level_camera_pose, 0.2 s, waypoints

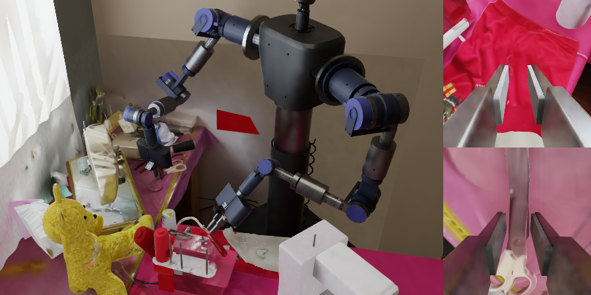R -271 1341 1749, 8 99 11, -83 0 55, 23. L -37 1297 1365, -62 75 -24, -36 0 93, 17. Camera 1359, 0 56 83, 100 0 0
R432835687508599511417500555023 L491824591438575476464500593017

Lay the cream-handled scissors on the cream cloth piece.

R432835687508599511417500555010 L490824591438574475463500593017
